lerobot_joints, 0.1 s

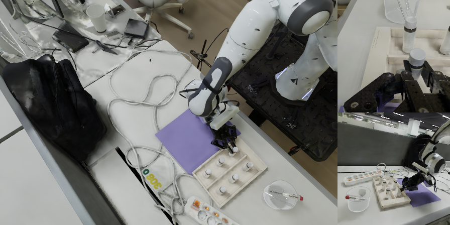R joints -34 39 11 -127 56 116 17, 433 24 60, 0 89 -46, 100 0 0, 23. Camera 847 67 1041, -29 -33 -90, -76 65 1
{"j1.pos": -34.1, "j2.pos": 38.7, "j3.pos": 11.3, "j4.pos": -126.7, "j5.pos": 56.1, "j6.pos": 116.0, "j7.pos": 16.8, "grip.pos": 26}

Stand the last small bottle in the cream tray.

{"j1.pos": -34.0, "j2.pos": 38.3, "j3.pos": 11.3, "j4.pos": -127.0, "j5.pos": 55.5, "j6.pos": 116.0, "j7.pos": 17.4, "grip.pos": 0}
